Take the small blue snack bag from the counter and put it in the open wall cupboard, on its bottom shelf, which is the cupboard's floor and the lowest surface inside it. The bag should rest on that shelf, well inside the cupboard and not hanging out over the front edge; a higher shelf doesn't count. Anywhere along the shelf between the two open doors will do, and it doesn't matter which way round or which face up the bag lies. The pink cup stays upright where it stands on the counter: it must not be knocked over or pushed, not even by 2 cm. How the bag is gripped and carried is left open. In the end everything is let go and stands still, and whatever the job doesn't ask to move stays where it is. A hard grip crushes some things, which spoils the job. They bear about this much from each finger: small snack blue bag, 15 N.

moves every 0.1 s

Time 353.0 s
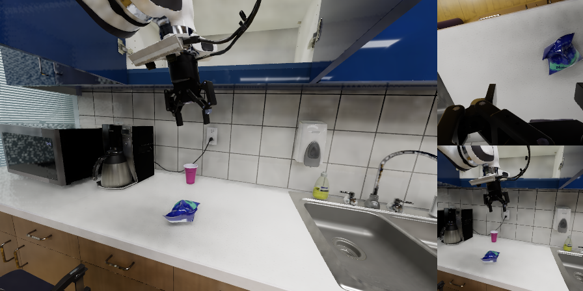C510 R483506346517598510410511543088e411435236

R497508505500499500472
R495515511500497500472
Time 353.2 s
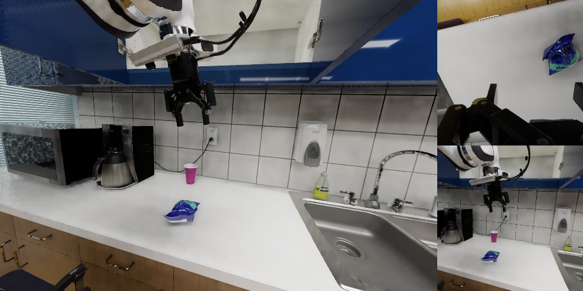C510 R483506346517598510410511543081e411435237

R490529521500494501474
R487540530501491502484
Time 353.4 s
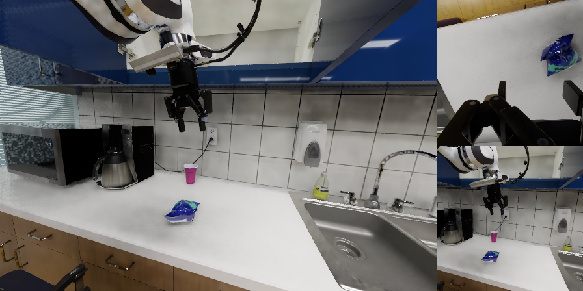C510 R482510349516598510409511541063e412434238

R483552538501486503493
R480561543501482504500
